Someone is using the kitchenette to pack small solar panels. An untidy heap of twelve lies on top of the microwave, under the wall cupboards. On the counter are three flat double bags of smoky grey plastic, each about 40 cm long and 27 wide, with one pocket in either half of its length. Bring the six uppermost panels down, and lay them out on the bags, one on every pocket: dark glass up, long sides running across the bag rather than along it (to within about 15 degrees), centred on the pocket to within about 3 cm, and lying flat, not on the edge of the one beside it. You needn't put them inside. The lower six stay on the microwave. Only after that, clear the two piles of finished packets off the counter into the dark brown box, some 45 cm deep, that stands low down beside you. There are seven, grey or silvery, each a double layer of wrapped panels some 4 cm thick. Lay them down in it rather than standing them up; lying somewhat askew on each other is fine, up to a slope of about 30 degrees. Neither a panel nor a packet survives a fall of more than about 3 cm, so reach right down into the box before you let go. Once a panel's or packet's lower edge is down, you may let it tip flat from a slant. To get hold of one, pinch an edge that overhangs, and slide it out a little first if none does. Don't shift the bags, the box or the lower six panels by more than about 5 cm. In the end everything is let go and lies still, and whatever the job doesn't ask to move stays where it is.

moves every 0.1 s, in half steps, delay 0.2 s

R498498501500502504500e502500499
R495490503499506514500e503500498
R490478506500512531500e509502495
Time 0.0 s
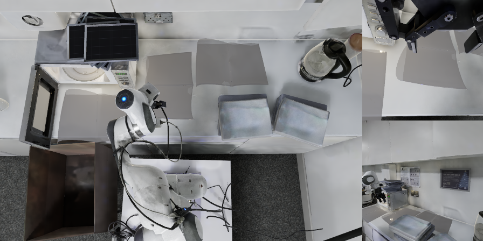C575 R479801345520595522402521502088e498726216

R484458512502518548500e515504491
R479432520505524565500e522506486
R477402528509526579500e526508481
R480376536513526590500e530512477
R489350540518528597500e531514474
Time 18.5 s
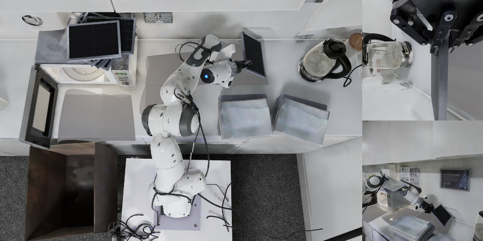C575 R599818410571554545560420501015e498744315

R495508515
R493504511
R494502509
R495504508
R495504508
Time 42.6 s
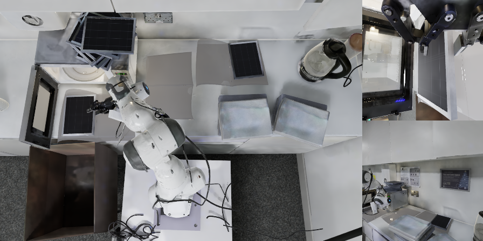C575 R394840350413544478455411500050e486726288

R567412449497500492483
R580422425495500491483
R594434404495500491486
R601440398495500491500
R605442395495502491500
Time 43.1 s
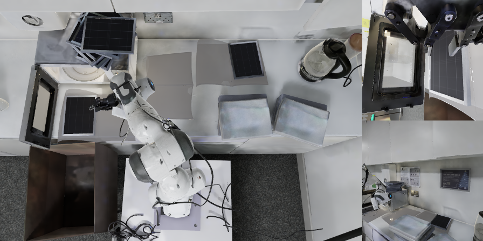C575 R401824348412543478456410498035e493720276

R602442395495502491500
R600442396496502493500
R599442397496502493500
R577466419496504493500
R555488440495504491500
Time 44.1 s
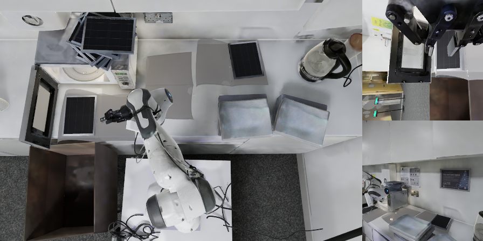C575 R421804328412543479456410498033e507717241

R511510491
R506502494
hold
hold
hold
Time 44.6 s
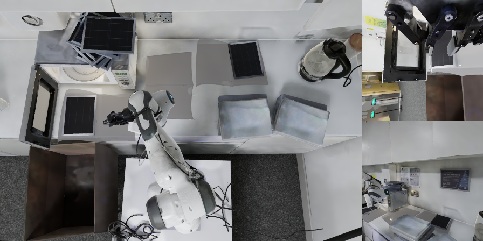C575 R423807326414545478454411500033e508717240

hold
R498504504
R498504504
R498502504
R498502504
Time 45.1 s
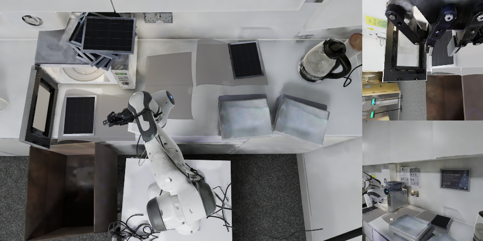C575 R423806325414545478453412500033e508718239

R500502504
R500502504
R500502504
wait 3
R503486524499504503500e496498509
R521446583501520509500e490498514
R553386662504540518500e482496520
R599322737508558528500e477494531
R583352688506546525500e481494530
R622324702509550530500e483494541
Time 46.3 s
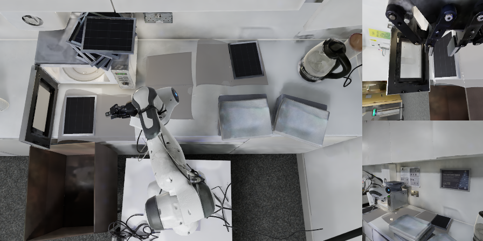C575 R428798338410543490456410504033e506718239

R658302703509552534500e486494546
R628344654508538528500e491494543
R652334644511538529500e495494545
R649344620511534526500e497494542
R626366594512528523500e500496538
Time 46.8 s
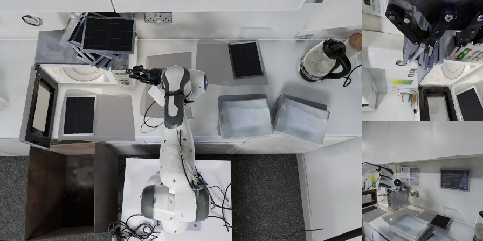C575 R455767375408529527473404509033e503717242

R580410557508514516500e502496529
R532452529503504512500
R504478514501498509500
R496486509501496509500
R495484508500496507500
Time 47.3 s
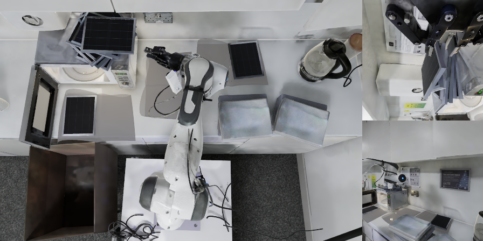C575 R474749388412520543482402508033e502717245

R495484508501496506500
R497486507501496506500
R499490506
R501496502
hold
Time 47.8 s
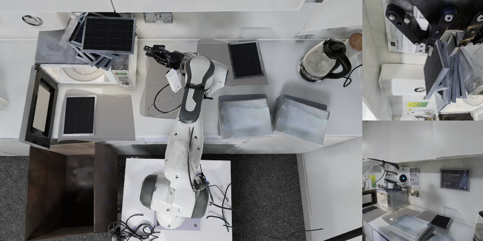C575 R473748388411518541484402507033e502716246

hold
hold
hold
hold
hold
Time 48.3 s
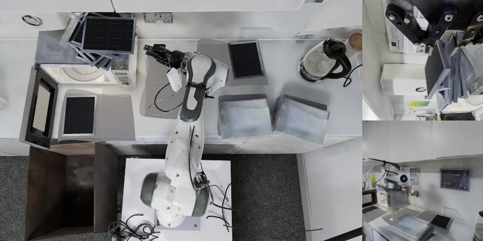C575 R473747389410517541485401508033e503716248

R485522502506500510500
R472546508512500523500
R453566515514500527500
R440580521513500525500
R429562525508500514500
R424538528506500506500
R422518529
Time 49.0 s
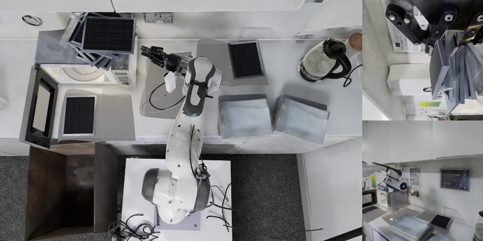C575 R467754392409501541499400502033e504716252

R427510534
R448508530501504494500
R462510526501504494500
R473512524500506496500
R482512520500506496500
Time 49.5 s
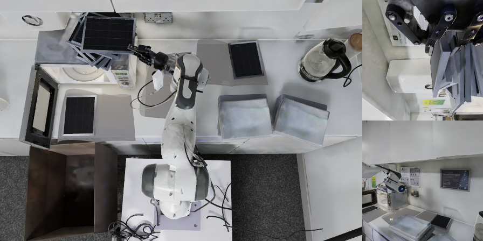C575 R455756395408498540503400500033e503716257

R486512516501504494500
R491512512501504494500
R493512511501504494500
R493514511501504494500
R493514511501504494500
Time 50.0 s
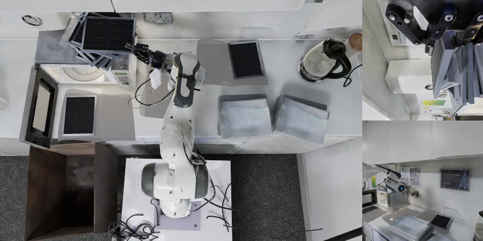C575 R453756397408497540503400500033e503716258

R494512509500504496467
R494508506501502497467
R497502502500502500471
R498500501500500500480
R500498500500500500486
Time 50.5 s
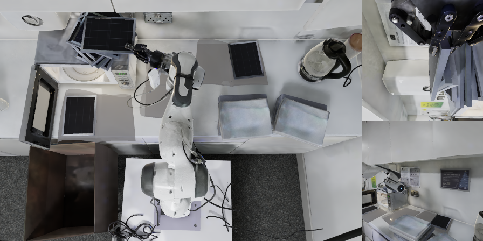C575 R452758398409499542501400500017e503716259

R500498500500500500486
R500498500500500500486
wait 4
R500486500
R500474500
R507454496
R515436491
R516442488
R514454484
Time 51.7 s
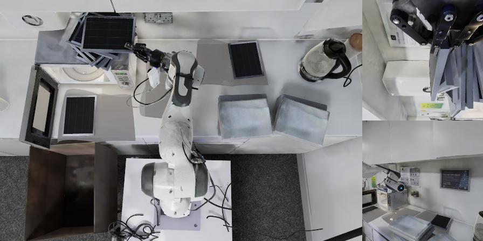C575 R452756399409500542500400499015e503716259

R513468483
R511476484
R510482486
R505486490
R502492492
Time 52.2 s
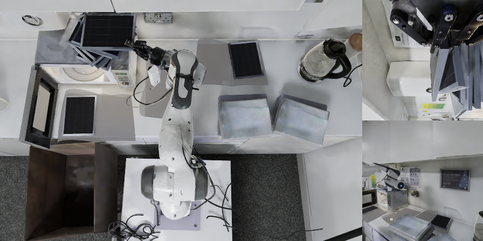C575 R453751398409500543500400499015e503716256

R499498494
R500502496
hold
R500504500
R500504500
